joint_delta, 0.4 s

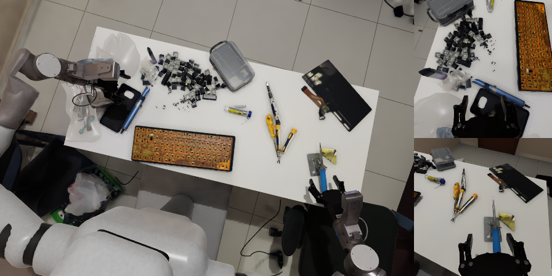R joints -54 29 52 -110 23 16 54, 271 -463 87, 73 30 -62, 38 -93 0, 70. L joints -32 64 37 -96 -17 24 -71, 415 234 107, 10 -58 -81, -99 -17 0, 70. Camera 238 -92 1024, 9 3 -100, 23 -97 -1

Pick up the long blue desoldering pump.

R492507514525503482521500 L324476681570533366409500
